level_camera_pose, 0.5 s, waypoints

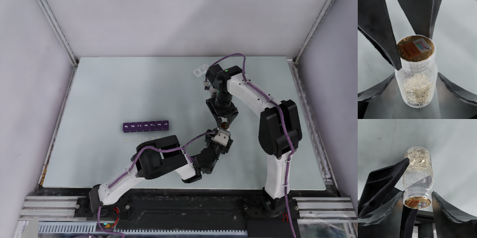R 167 865 490, 1 100 1, 93 -1 36, 39. L 170 914 473, 46 -2 89, 89 2 -46, 50. Camera 963, -1 86 51, 100 1 0
R542716372501600501593499536039 L543729368546498589589502454050

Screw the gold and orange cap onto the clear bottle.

R543718372500600499599500489032 L543729368546498589589502454010
